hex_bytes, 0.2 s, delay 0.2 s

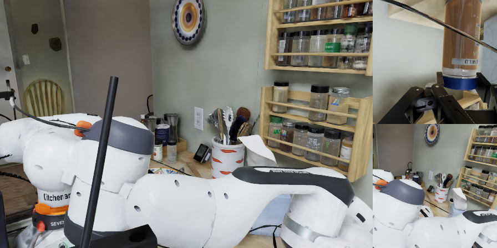R 367 441 693, 17 26 95, -98 0 18, 46. Camera 542, 0 26 96, 100 0 0

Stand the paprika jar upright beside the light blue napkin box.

8007FE7FC800800800EE3
